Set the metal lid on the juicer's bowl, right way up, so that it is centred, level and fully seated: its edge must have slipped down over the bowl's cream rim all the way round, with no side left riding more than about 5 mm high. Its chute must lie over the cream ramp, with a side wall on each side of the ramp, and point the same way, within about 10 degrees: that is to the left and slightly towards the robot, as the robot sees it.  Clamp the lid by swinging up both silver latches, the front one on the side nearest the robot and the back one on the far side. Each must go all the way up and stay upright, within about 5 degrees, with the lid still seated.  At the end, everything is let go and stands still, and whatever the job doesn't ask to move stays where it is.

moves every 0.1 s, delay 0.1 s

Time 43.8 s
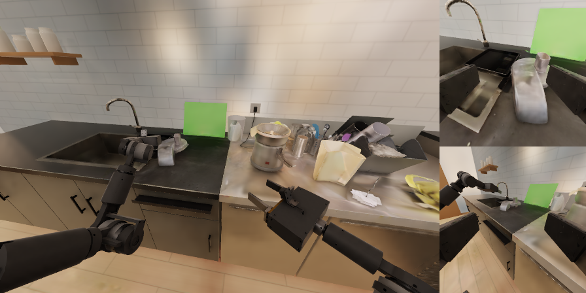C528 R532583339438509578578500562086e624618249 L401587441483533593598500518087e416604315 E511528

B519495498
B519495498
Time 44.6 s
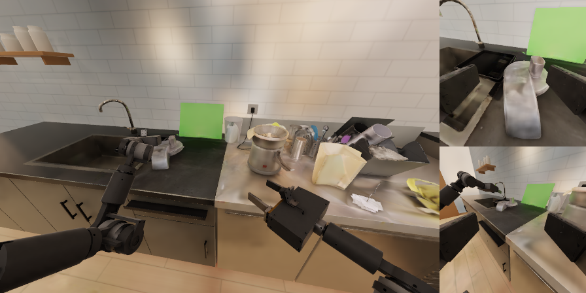C528 R532583339438509578578500562086e624618249 L401587441483533593598500518087e416604315 E511528

B519494498
B519495498
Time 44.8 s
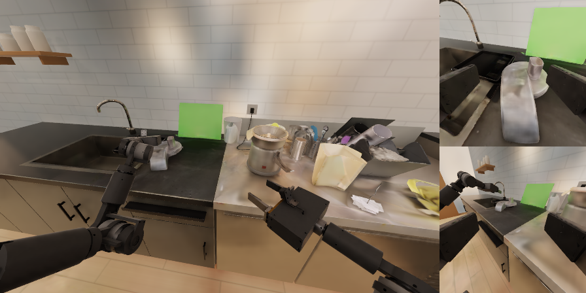C528 R532583339438509578578500562086e624618249 L401587441483533593598500518087e416604315 E511528

B519495498
B519495498
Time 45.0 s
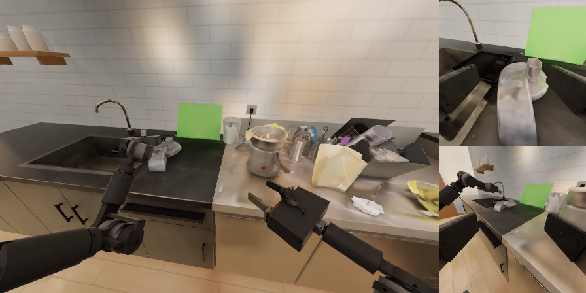C528 R532583339438509578578500562086e624618249 L401587441483533593598500518087e416604315 E511528

B519494498
B519494498
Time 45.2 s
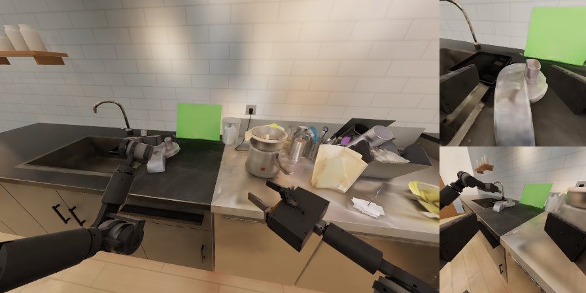C528 R532583339438509578578500562086e624618249 L401587441483533593598500518087e416604315 E511528

B519494498
B519494498
